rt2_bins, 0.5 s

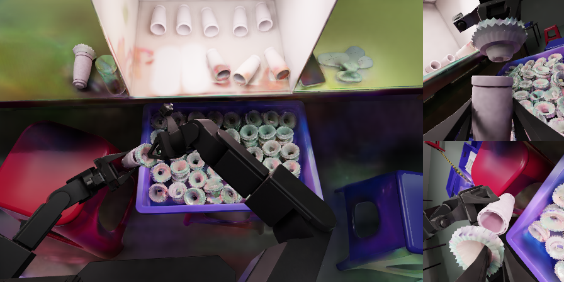R 424 -58 -1, -5 76 -65, 38 -59 -71, 17. L 432 9 -54, 44 -89 13, -78 -45 -42, 46. Camera 107 -176 750, 42 -5 -91, -5 -100 3

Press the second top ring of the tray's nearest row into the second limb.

0 128 130 127 128 128 128 255 128 128 127 128 128 128 252
